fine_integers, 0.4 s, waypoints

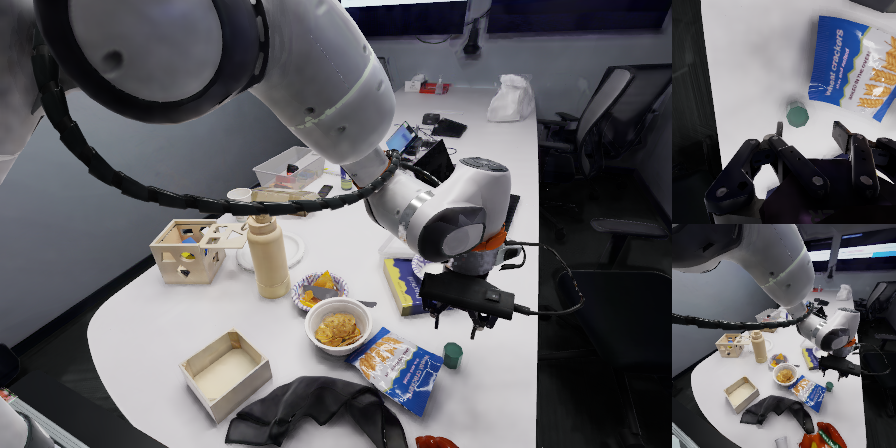R 519 -422 115, -1 -2 -100, 2 100 -3, 63. Camera 27 -415 645, 76 38 -53, 42 -91 -5
51868,-42187,11530,-282,-31287,393,6299

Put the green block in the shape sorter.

53117,-42930,6512,-7179,-30551,-50,6337
